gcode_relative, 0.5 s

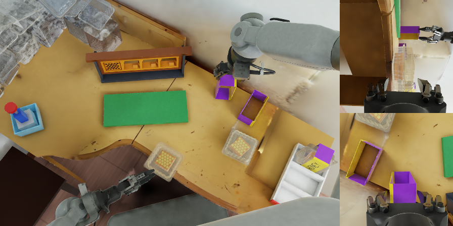R 556 -311 116, 13 -4 -99, 33 94 0, 70. L 328 15 25, 24 -97 0, 0 0 100, 66. Camera 115 8 1083, 36 -9 -93, -25 -97 0

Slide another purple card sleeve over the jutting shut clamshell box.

T1 G91 G1 X0.9 Y-0.2 Z-7.9 A0.0 B0.0 C0.0 S69.3
T2 G91 G1 X3.0 Y-11.5 Z0.7 A0.0 B0.0 C0.0 S65.8
